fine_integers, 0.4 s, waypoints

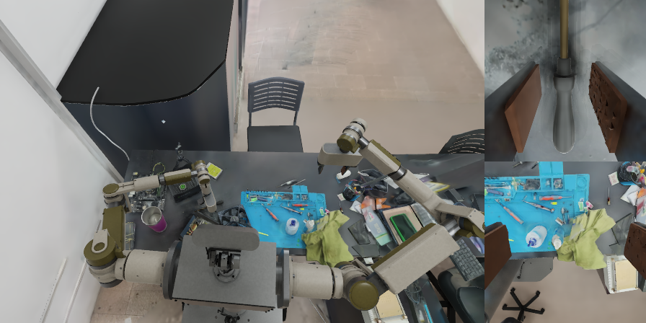R 429 -368 422, 3 -1 -100, 1 -100 1, 84. L 399 157 21, 1 1 -100, 90 43 1, 34. Camera -124 -45 1373, 51 3 -86, 8 -100 1
42929,-36836,42161,31285,228,398,8400,39905,15727,2059,16771,26522,131,3434

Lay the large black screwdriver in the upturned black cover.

42929,-36850,42161,31287,222,398,8400,39706,15711,1059,16738,26557,59,3393
